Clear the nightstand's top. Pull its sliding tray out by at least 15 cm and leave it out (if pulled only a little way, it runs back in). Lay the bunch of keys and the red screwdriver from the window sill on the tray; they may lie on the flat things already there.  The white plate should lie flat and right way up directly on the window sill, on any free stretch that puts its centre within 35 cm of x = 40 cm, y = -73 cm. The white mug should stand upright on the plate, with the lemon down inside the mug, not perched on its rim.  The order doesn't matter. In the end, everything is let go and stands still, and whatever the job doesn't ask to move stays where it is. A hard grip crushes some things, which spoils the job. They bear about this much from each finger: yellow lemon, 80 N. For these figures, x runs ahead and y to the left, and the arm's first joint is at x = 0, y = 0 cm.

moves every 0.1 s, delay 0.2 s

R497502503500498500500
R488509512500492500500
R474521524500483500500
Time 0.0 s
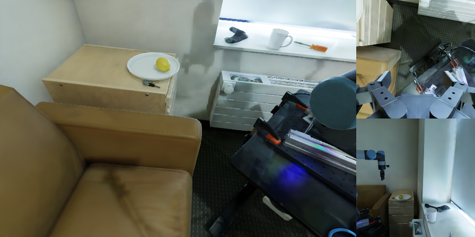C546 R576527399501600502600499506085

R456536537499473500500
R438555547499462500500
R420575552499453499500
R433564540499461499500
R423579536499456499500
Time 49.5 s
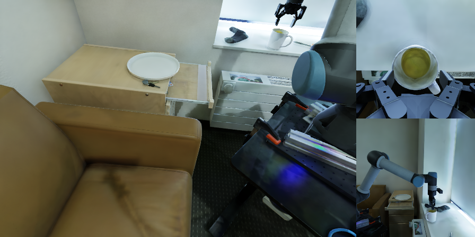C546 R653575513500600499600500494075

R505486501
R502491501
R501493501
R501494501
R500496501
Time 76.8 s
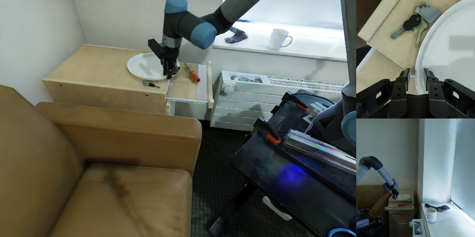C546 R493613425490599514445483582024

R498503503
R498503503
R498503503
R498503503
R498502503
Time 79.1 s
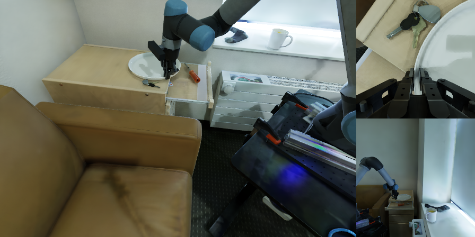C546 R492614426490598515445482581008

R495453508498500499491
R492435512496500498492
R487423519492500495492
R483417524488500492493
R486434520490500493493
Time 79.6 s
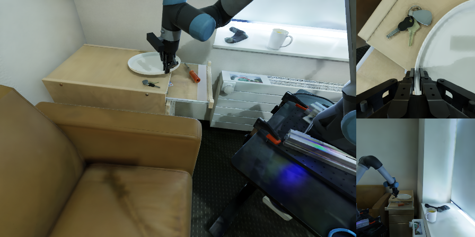C546 R491603428492599512444485582007

R483435525487500491494
R480434529485500490494
R480426529486500491494
R482419527488500492494
R496416519492502494493
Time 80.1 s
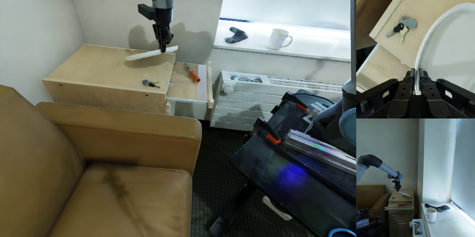C546 R485580437502600497444503583007

R509414512495504496493
R531422507498508498492
R548428505500512499492
R561434504501515500491
R551451503501513500491
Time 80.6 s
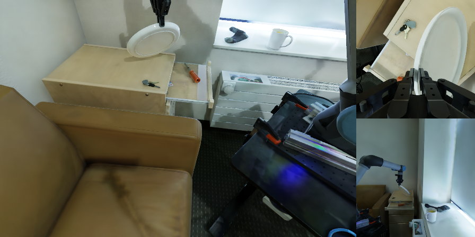C546 R488558441506599491448511585008

R556455503501514500491
R560456502501515500491
R567453502502516500491
R573450502502518500491
R576448502502519500491
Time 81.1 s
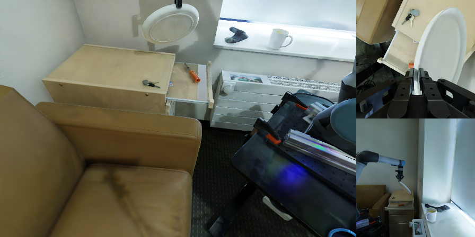C546 R505543442505600491461510592008

R559460502501514500491
R560460502501514500491
R561459502501515500491
R567455502502516500491
R573451502502518500491
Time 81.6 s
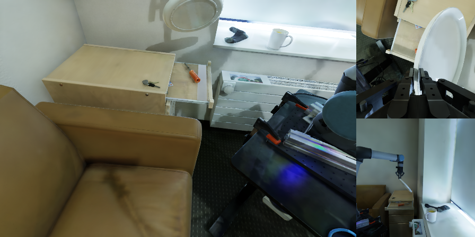C546 R525529443504600492477509597008

R576449502502519500491
R559461502502514500491
R560460502501515500491
R561459502501515500491
R568455502501516500491
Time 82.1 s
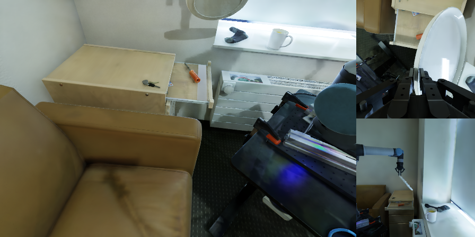C546 R547514443502600493496507600008

R573451502502518500491
R576448503502518500491
R559459502502514500491
R559458502502515500491
R561457502502515500491
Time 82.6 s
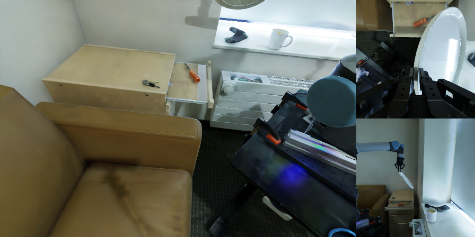C546 R566502444501600494512506599008

R548465502502512500491
R535474502501509500491
R520484501501505500491
R510491501
R505495501
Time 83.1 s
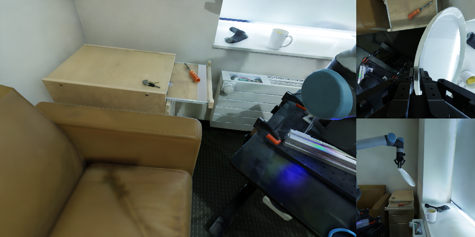C546 R581492444500600495524505597009

R502497501
R501498501
hold
hold
hold
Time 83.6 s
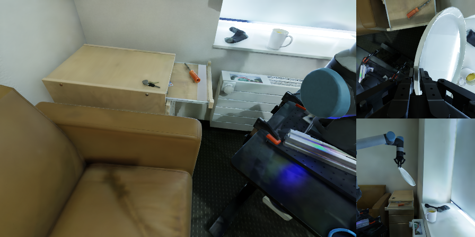C546 R582491445500600495525505597009

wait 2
R504503510500501500491
R517511539501504500491
R541525580502510500491
R575545625502516499491
R568541611502514499491
R555533584501511500491
R583548601502514500491
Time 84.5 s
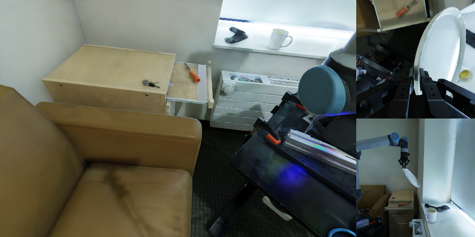C546 R592497465500600497533503594009

R566539577501511500491
R612563608502516500491
R593553585501513500491
R573542563501510500491
R611563577502514499491
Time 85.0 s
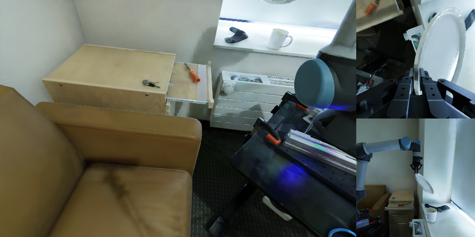C546 R616510493500600499545501589009

R589551559501511499491
R638578575502516499491
R612564557501513499491
R587550541501510499491
R615567542501513499491
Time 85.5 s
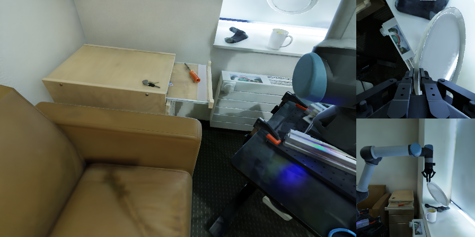C546 R650529515501600501558498582009

R590553530501510500491
R621572532501513499491
R595557522501510500491
R604563519501510499491
R589555512501509499491
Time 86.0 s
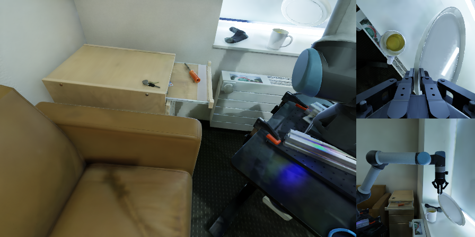C546 R678544524502600502566497575009

R566542508501506500491
R543529504500504500491
R524517502
R512510501
R505506501
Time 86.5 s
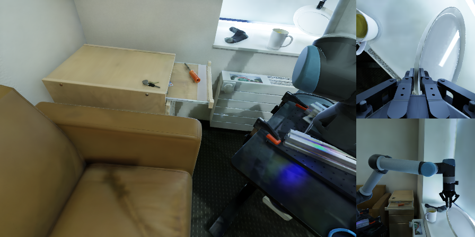C546 R699556527503600503571496570009

R503505500
R501504500
R500503500
hold
hold
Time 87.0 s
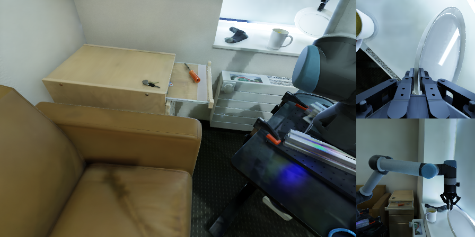C546 R700558527503600503572496570009

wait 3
R498504498
R496510497
R495515495501500499491
R494519494
R494516494
